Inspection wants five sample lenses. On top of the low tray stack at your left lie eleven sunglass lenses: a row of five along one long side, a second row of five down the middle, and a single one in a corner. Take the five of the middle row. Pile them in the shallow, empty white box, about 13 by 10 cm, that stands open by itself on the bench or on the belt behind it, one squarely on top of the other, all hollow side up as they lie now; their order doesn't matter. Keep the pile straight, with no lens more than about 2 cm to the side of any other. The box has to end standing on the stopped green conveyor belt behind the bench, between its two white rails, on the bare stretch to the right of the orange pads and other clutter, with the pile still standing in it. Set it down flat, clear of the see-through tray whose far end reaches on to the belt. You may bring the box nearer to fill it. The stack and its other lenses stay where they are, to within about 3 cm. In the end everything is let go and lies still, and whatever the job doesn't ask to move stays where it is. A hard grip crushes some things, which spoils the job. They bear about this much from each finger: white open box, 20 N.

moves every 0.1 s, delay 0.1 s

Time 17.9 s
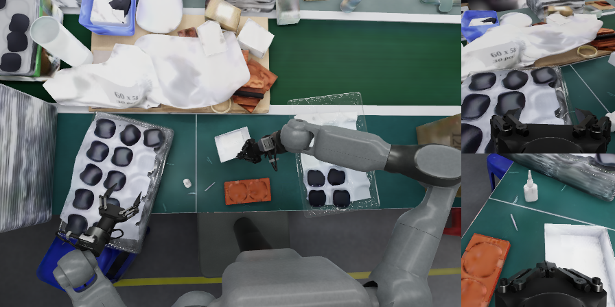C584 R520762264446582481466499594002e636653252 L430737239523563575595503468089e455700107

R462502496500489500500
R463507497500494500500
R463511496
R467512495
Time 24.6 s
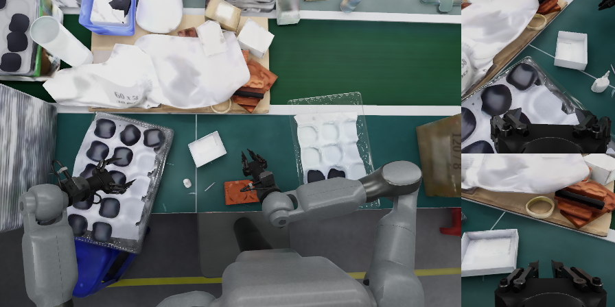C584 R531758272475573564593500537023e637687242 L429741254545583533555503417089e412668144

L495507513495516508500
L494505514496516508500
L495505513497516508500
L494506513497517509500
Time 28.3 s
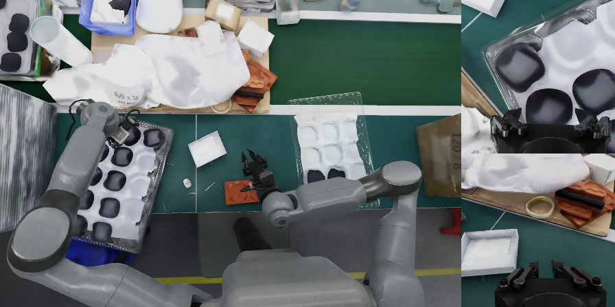C584 R531758272475573564593500537023e637687242 L421762284500600502436501423089e420633212

L499508501
L499503502501500500492
L499500501501500500492
L499498501500500500489
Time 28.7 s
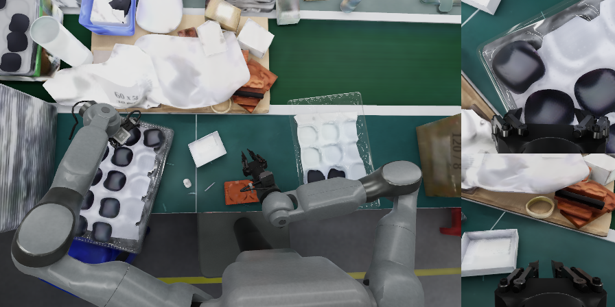C584 R531758272475573564593500537023e637687242 L421764284500600502436501423085e421635213

L500498501500500500493
L499499500500500501483
L499499500500500501485
L499500499500500500488
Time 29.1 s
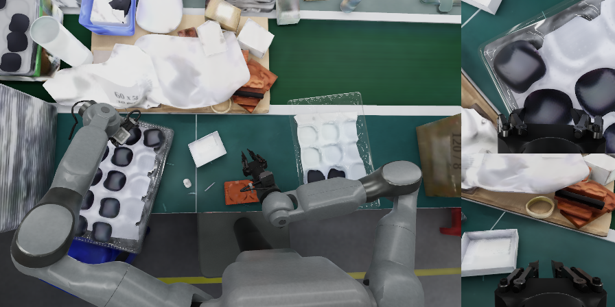C584 R531758272475573564593500537023e637687242 L421764284500600503436502423075e420634213

L499500500500500500489
L499500500500500500489
L499493500
L499487500
L501467501
L502451500
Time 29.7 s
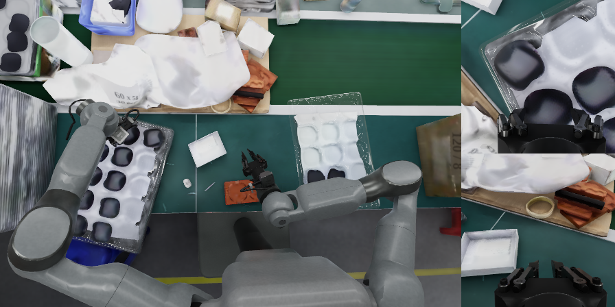C584 R531758272475573564593500537023e637687242 L420760284499600502436501423075e420633211

L503466503
L503490502
L502502498
hold
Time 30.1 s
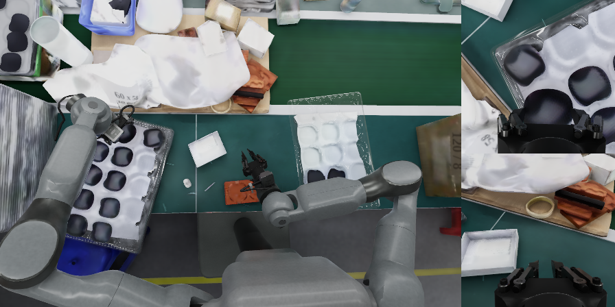C584 R531758272475573564593500537023e637687242 L420749284499600503436501423075e419628207

hold
L512502502500502500490e504498505
L544505509501507500490e513492518
L583509512501513500490e527486533
L613515502500518500490e539482543
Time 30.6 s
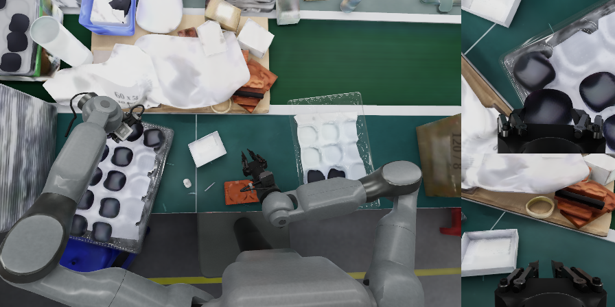C584 R531758272475573564593500537023e637687242 L432750287499600504431502427075e423626212

L623522483500520500490e548482546
L617526464498520500490e553483543
L598525450497519500490e552487537
L571520452498515500490e543491527
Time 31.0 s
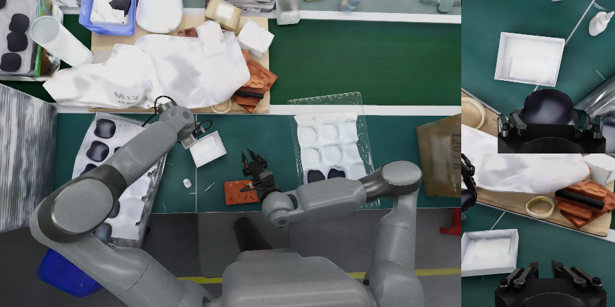C584 R531758272475573564593500537023e637687242 L479758282500600505415503448075e440619230

L540513465498509501490e528495516
L515506484498504501490e512499507
L503502496
hold
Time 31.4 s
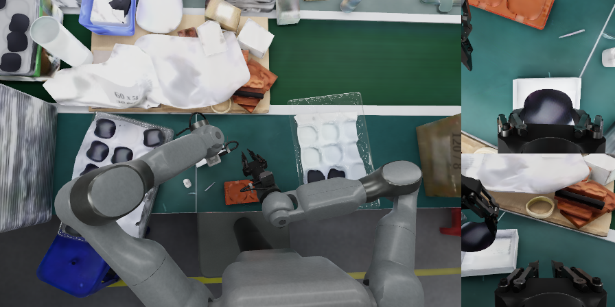C584 R531758272475573564593500537023e637687242 L494763271500600502409501458075e451618237

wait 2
L500515503
L499530505
L498525504
L498522503
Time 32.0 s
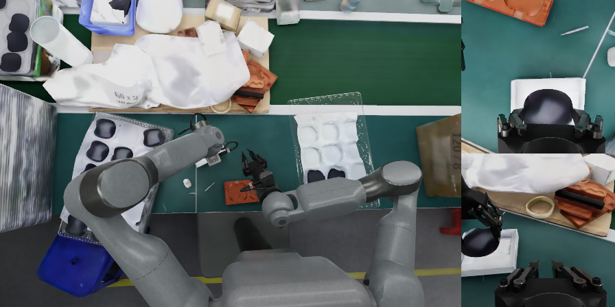C584 R531758272475573564593500537023e637687242 L494770271500600502409501458075e452622239

L500525504
L500526500
L499521501
L499515502
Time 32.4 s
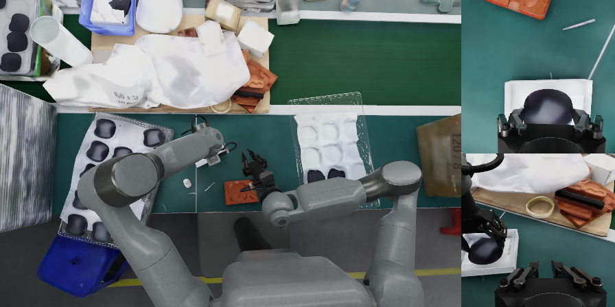C584 R531758272475573564593500537023e637687242 L494779272500600502409501458075e454629242

L499511502
L499505502501500500515
L499501502501500500515
L500500501501500500511
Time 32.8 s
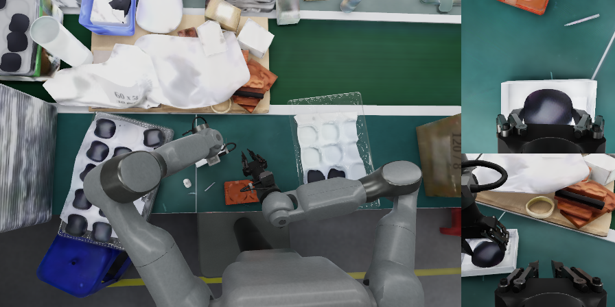C584 R531758272475573564593500537023e637687242 L493783272500600502409501458081e455632243

hold
hold
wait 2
L500484500
L500467500
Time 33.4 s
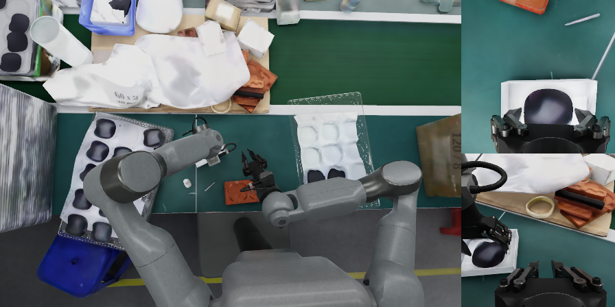C584 R531758272475573564593500537023e637687242 L493782272500600503409501458088e455631243

L501457502
L502456501
L499456500
L496457499
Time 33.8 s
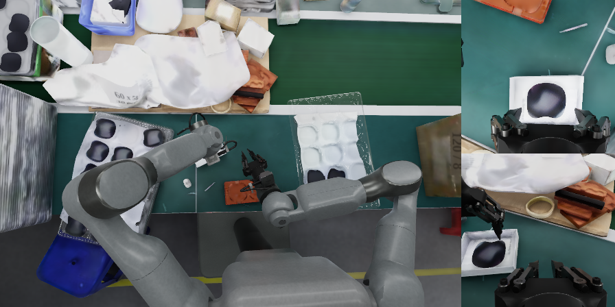C584 R531758272475573564593500537023e637687242 L492766272500600503410501457088e451620237

L486462499
L477466498
L482481498
L495494500
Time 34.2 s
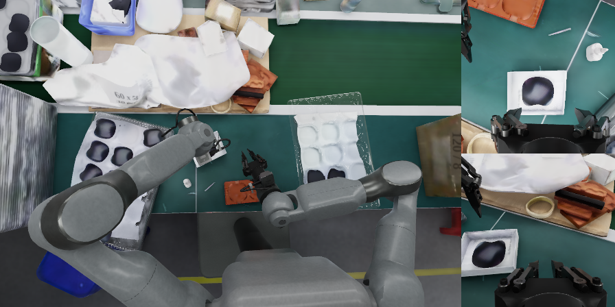C584 R531758272475573564593500537023e637687242 L486751272500600503410502457088e445610229

hold
hold
hold
L482498504500495501500e494499495
L436494514501482502500e477498479
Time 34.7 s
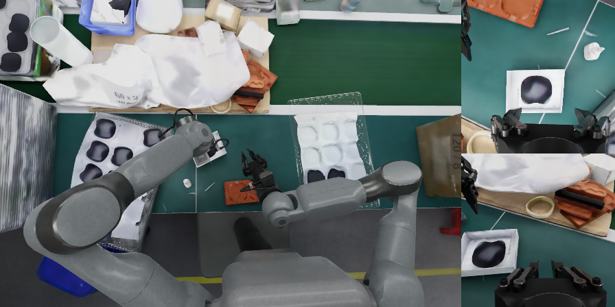C584 R531758272475573564593500537023e637687242 L485751272500600503410502457088e443609226

L383489518502467503500e458499459
L351489505502458502500e448504445
L353496483501457499500e450510441
L380504469500463498500e460515449
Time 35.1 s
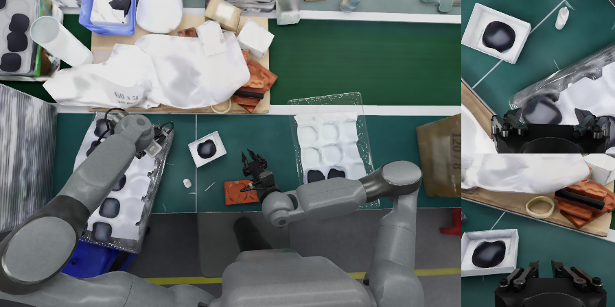C584 R531758272475573564593500537023e637687242 L439748272497600503439501421088e429610211

L426505474499476498500e476512467
L471501490500491499500e491505487
L494498501
L500499502
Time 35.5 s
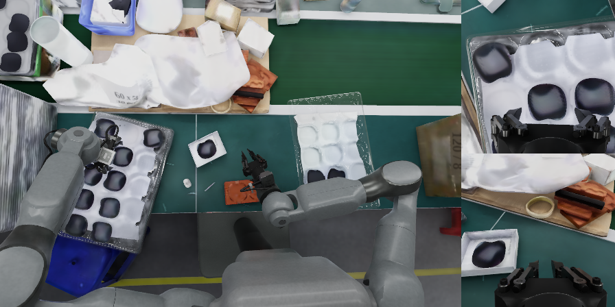C584 R531758272475573564593500537023e637687242 L414749263499600502464501407088e419614198

hold
hold
L500512500
L500524500
L499527498
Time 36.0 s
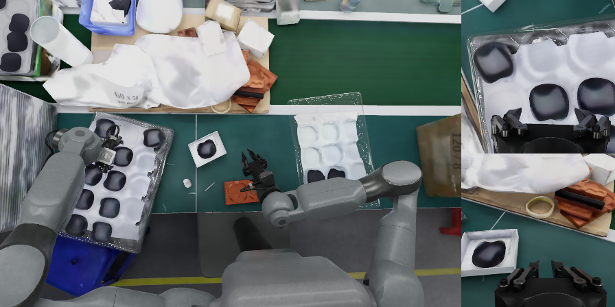C584 R531758272475573564593500537023e637687242 L414752264499600502464502407088e419615199

L499524500500499500500
L499519501
L499516501
L499511502
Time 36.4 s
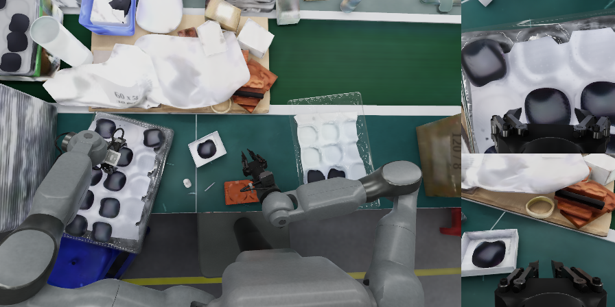C584 R531758272475573564593500537023e637687242 L414761263499600502464502407088e419620203

L499508501
L499503502500500501493
L499500502500500501493
L499499502500499500489
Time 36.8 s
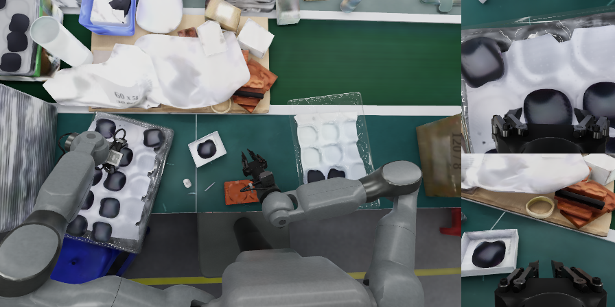C584 R531758272475573564593500537023e637687242 L414764263499600502464501407085e419621205

L499500500500499500493
L499500500500500500482
L499500500500500500486
L500500499500500500488
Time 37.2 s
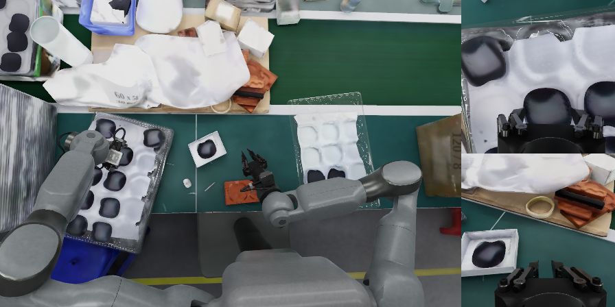C584 R531758272475573564593500537023e637687242 L414764264499600502465502406075e420621205

L500500500500500500488
L500500500500500500488
L500494500
L500488500
L500474501
L501463500
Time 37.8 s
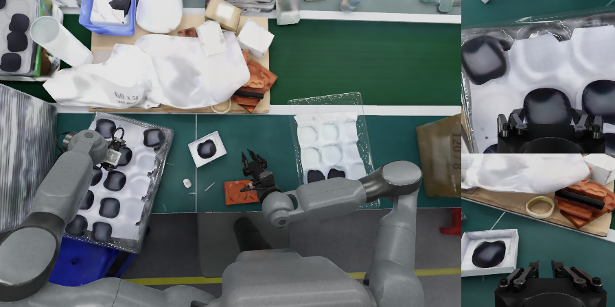C584 R531758272475573564593500537023e637687242 L414760263498600502465501406075e419620203

L502475502
L502492502
L501501498
hold
